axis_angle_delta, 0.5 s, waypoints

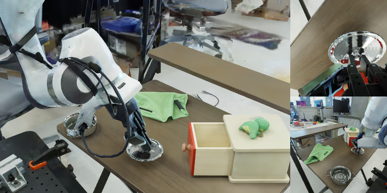R 531 36 57, 36 -26 -90, 60 80 1, 17. Camera 97 -582 649, 49 71 -51, 82 -57 0

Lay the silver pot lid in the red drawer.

position: 7.5 -7.1 8.8; rotation: 0.57 0.81 0.10 16.4; gripper: 0.0
